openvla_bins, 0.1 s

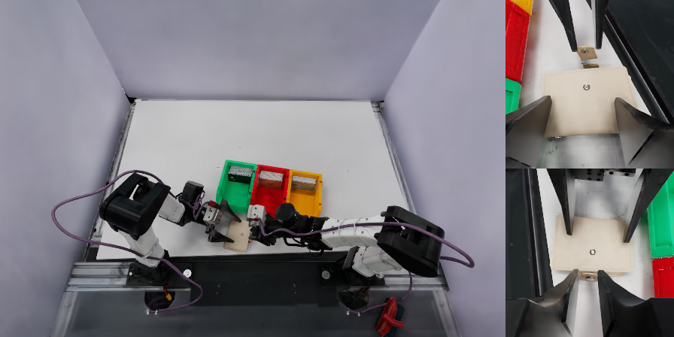R -2 213 916, -86 13 50, 16 -85 51, 19. L -62 209 952, 94 33 2, -29 84 -47, 69. Camera 957, 1 -52 -86

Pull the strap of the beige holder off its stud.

127 127 126 128 128 128 45 128 128 128 128 128 128 195
